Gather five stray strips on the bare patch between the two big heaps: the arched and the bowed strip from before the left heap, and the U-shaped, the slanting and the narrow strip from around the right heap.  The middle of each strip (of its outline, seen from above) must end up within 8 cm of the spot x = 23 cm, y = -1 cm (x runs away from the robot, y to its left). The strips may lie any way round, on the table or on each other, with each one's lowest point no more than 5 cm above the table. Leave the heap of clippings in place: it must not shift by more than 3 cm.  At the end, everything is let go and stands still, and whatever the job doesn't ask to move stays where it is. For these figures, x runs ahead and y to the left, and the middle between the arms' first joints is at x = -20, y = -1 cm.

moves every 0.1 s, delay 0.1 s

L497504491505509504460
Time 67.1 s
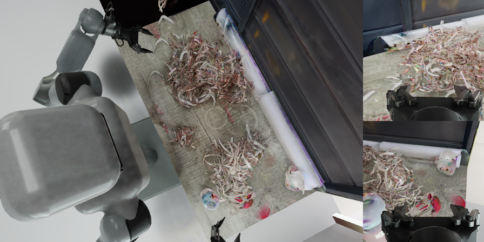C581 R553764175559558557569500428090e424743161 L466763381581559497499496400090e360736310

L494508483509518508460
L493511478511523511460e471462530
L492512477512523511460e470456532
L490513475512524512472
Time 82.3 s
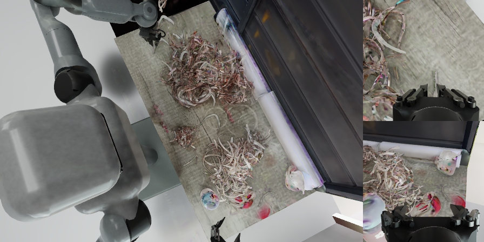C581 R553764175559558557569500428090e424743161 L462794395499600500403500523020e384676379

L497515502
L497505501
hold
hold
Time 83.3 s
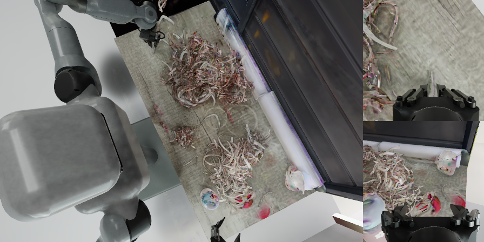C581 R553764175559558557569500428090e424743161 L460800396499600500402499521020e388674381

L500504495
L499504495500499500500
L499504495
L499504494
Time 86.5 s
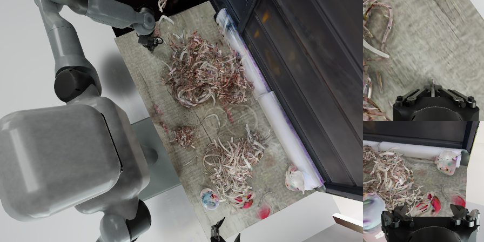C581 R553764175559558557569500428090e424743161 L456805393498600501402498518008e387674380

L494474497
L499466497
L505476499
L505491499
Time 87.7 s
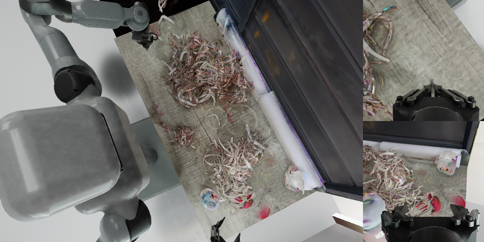C581 R553764175559558557569500428090e424743161 L452793391498600501402498518008e373681373

L484480454500505499494
L495483441499506499494
L506486438500506499494
L516492437500507500494
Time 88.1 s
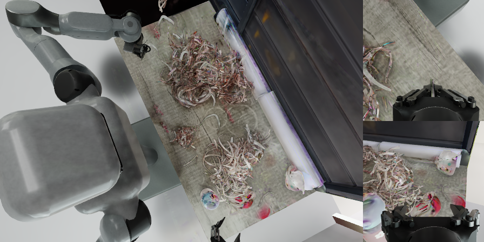C581 R553764175559558557569500428090e424743161 L447786372499600501403499524008e363685365

L522497436499507501494
L526499438499507500494
L526500439499507500494
L525500440500507501494
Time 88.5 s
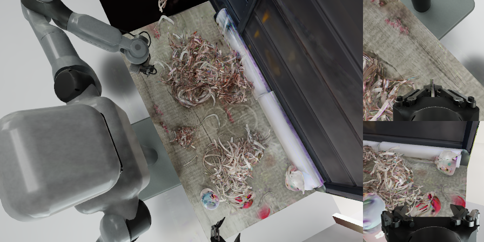C581 R553764175559558557569500428090e424743161 L457785347499600501405499531008e380678376

L524501442500508501494
L528502445500508501494
L535501448500507500494
L544501454500507500494
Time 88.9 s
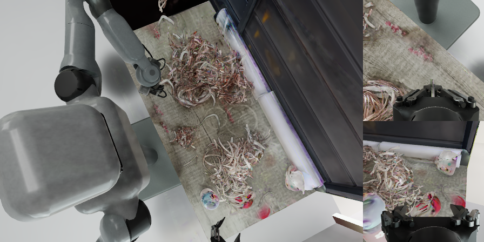C581 R553764175559558557569500428090e424743161 L468785324498600500408498539008e422666385

L549502459500506500494
L557503466500505499494
L559503471500505499494
L561503475501505499494
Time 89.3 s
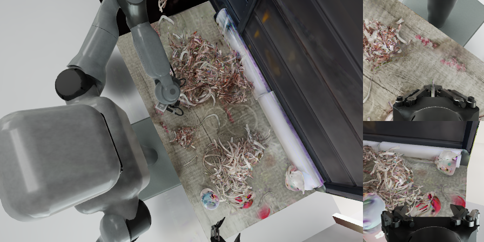C581 R553764175559558557569500428090e424743161 L484785309498600500411498546008e453668379

L562502475501505499494
L562503475500505499494
L562504476500504499494e539510469
L559514478500504500494
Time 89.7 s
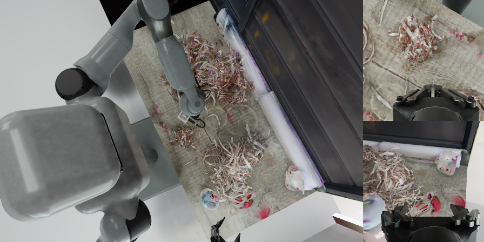C581 R553764175559558557569500428090e424743161 L511786296498600501416498555008e475670365

L556523478500504500494
L536534487501502500494
L520541494500502499494
L506534500
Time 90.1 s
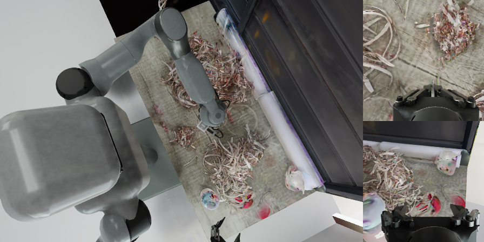C581 R553764175559558557569500428090e424743161 L529795288499600500420499560008e486677354

L501523502
L502510501
L500505501e503499496
Le503497496
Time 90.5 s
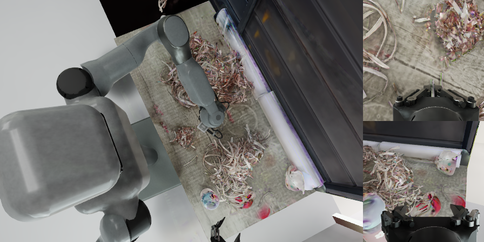C581 R553764175559558557569500428090e424743161 L529803289499600500420499560008e487682352

hold
hold
hold
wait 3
R499493504494488500460 L500500500500500500514
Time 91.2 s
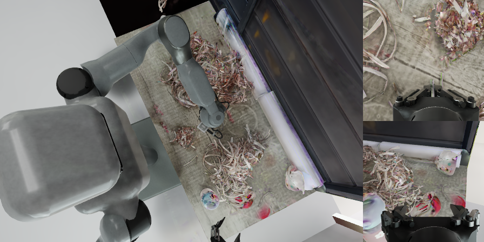C581 R553764175559558557569500428090e425742159 L529803289499600500420499560008e488681351

R497485508487476499460 L500500500500500500514
R499481508483470499460e531455427 L500488500500499500511
R498481508482469499460e536445427 L500475500
R495486509481468500471 L492459506500499500500
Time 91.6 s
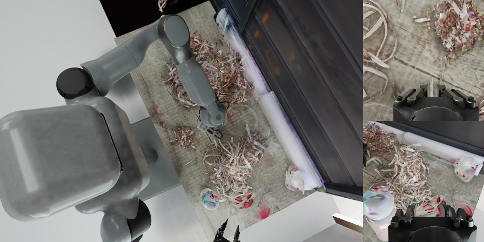C581 R551758179541566563588490454043e433732142 L529801289499600500420499560020e487679352

R494486512482468500483 L483451512500497500500
R495487515482468499495e548434452 L468461524500496500500
R492489516482468499500e550427459 L456475531500497500500
R490493516481468500500 L447486536500497501500
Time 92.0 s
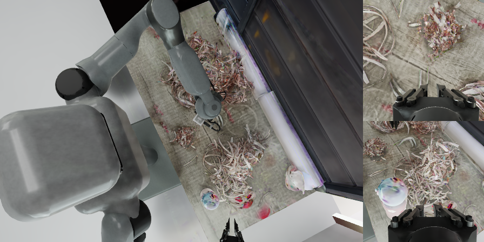C581 R548753184515580557598482499021e450710122 L521785296499600500417499556020e478669362

R490494518481468500500 L447489535500497500500
R490495520482467499500 L447491535500497500500
R489498520482467499500 L446491535500497500500
R488501521482467500500 L447491535500497500500
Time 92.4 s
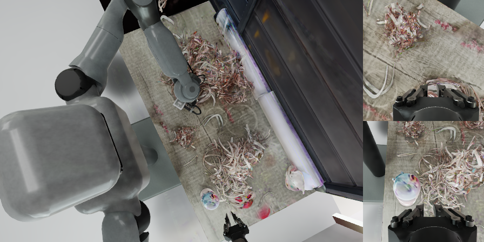C581 R545750190497591541591485539020e468689115 L504781310499600501414499552020e461665375

R487502522482467500500 L447491535499497501500
R482504527487466499500e547469514 L449491534499496501500
R476507535492461495500e542482515 L452491532500496500500
R478507535493466499500e538487514 L471494517
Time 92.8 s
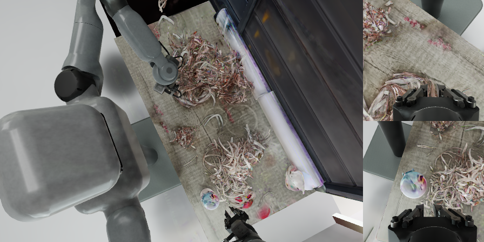C581 R543749195490597520571493570020e484672116 L481778328499600501412499547020e430662385

R472507543498462496500e536498514 L481496509
R478507535497469500500e538446523 L492498505
R474507540498467500500e540418533 L487498507500498501500
R474509543498461498500e544396544 L492498506
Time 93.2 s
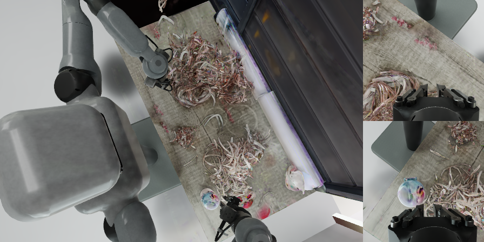C581 R538749204490598515546491588020e492671119 L474776332499600501411499545020e415664386

R468513553499452496500e551382556 L495499502
R468514561499445494500e560368568
R471515565499438489500e569353581
R470523564499430486500e575344591
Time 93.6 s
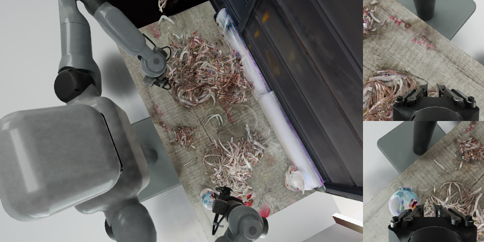C581 R531754213487598516523488597020e498676122 L473776333498600500411498545020e412664385

R469529558499428484500e575336600
R470535548498430484500e572335605
R471542536498432485500e566341610
R473549522497434486500e560356613
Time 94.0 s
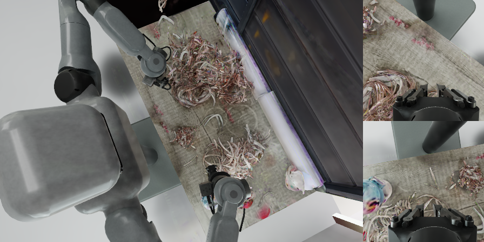C581 R524762233491598516469482593020e515671134 L472776333498600501411498545020e412664385

R476555506495434486500e552377614
R483561488493435485500e542407607
R487561477492440487500e532446593
R489558480494449491500e526482575
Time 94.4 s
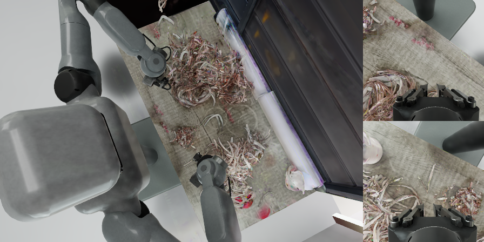C581 R519775245498599516423488562020e531647157 L472776333498600501411498545020e412664385

R491553489497458494500e522504560
R493542493498478497500
R495532494498494500500
R497518497
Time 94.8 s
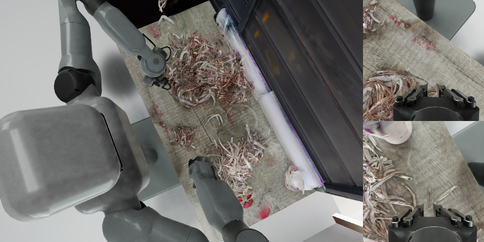C581 R516796240501599512401500511020e540646181 L472776333498600501411498545020e412664385

R499507498e502501509
Re500496507
hold
hold
